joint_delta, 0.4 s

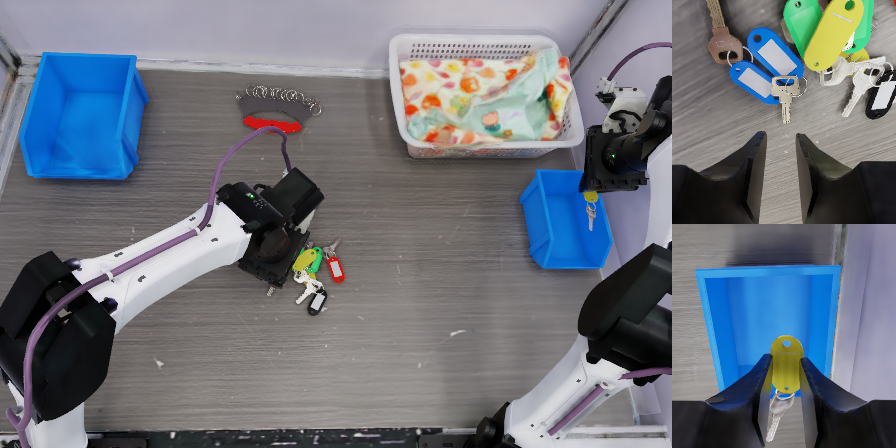R joints -26 117 108 -57 -5 -25, 417 -506 136, 41 -9 -91, -1 -100 10, 21. L joints -44 114 87 -50 -3 -17, 279 31 50, 17 -11 -98, -45 -89 2, 24. Camera 12 -16 849, 41 -7 -91, -1 -100 7

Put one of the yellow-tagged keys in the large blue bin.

R503553498499500507494 L490542506500499474499
